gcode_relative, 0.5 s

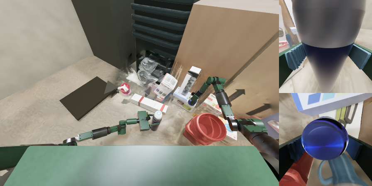R 647 -521 191, -1 -1 -100, 63 -78 0, 69. L 458 -135 203, 15 -97 -17, -99 -15 0, 75. Base. Camera 139 1 972, 62 1 -79, 0 -100 -1

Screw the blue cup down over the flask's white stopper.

T1 G91 G1 X-2.2 Y10.3 Z54.2 A-0.1 B-0.4 C0.8 S49.6
T2 G91 G1 X0.0 Y0.0 Z0.0 A0.0 B0.0 C0.0 S57.9
